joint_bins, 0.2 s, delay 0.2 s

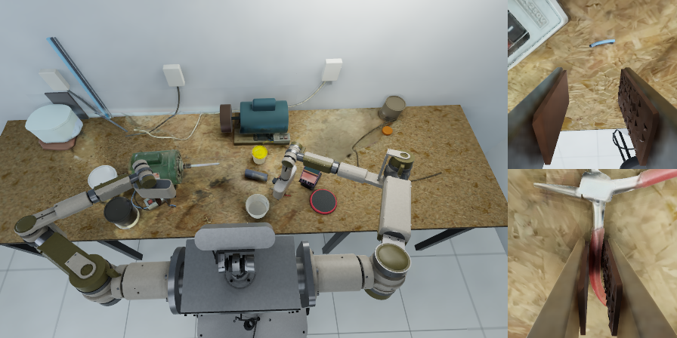R joints -20 66 -84 72 80 5, 434 -174 15, 0 0 -100, 84 -55 0, 9. L joints 13 32 -117 -83 86 -56, 376 368 93, -8 0 -100, -6 -100 0, 34. Camera -100 -39 1272, 47 0 -88, -3 -100 -2

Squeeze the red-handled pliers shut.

128 127 127 128 128 128 0 128 128 128 128 128 128 103
